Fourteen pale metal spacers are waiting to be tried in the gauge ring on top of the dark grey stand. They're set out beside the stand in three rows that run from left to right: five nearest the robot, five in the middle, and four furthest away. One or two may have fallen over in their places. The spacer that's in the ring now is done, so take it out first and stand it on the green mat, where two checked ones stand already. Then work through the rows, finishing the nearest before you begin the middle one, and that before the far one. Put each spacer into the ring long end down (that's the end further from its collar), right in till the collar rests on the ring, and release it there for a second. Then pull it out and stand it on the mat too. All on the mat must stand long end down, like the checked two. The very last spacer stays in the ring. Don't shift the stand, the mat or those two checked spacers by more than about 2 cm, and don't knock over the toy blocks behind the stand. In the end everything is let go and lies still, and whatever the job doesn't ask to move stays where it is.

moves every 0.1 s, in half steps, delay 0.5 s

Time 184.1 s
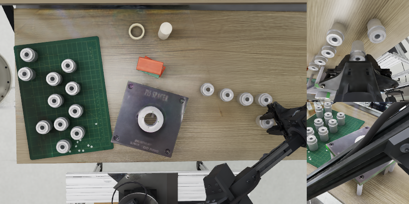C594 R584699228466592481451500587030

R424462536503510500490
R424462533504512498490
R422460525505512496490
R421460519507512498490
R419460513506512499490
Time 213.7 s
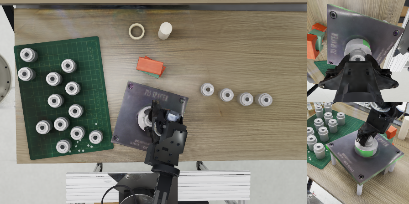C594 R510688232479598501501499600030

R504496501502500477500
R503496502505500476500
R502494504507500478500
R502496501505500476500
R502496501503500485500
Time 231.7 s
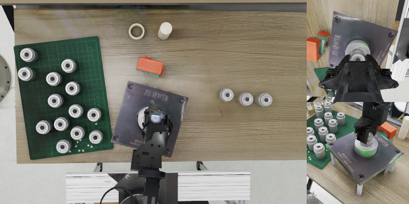C594 R511686232500600501501499600030

R500510497
R501510496
R500506497
R500504497
R500504497
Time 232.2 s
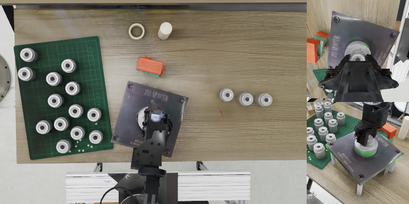C594 R511688232500600501501499600030

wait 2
R500504497
R500502500500500500516
R500500500500500500516
R500498500500500500514
R500496503
R500496503
R500496503
R500496503
R500496503
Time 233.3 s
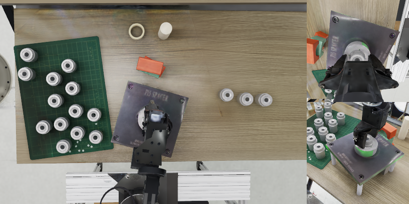C594 R511688232500600500502500600043

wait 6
R500500500500500500460
R500500500500500500460
R500500500500500500470
R500500500500500500472
R500500500500500500472
R500500500500500500472
R501480506506500499490
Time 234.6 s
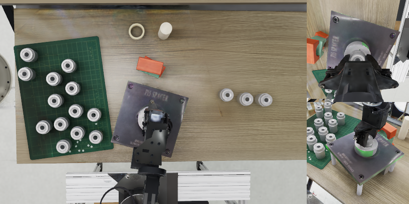C594 R511688232500600500502500600030

R503460510510502500490
R502446504
R502434504
R490438507
R479448512506498499490
R455478517504494498490
R436504523503492500490
R427520526502488501490
R430524528502488501490
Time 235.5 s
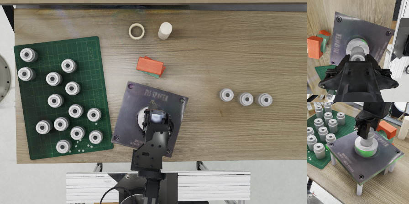C594 R511681232500600499501501600030

R428524527500488500490
R428526527500490500490
R430530525502490501490
R432534525502490501490
R436538523500490500490
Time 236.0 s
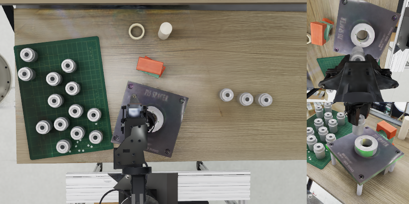C594 R500680236500600499499501600030

R438540524500490500490
R440544521502492501490
R446544520502492501490
R462528512
R480528507
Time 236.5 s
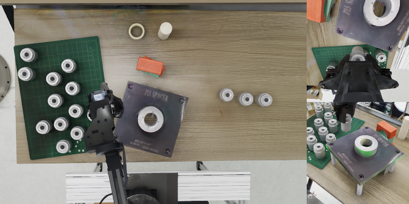C594 R485688241500600498493502600030

R488528506
R493530502
R494526501
R494516501
R496514499
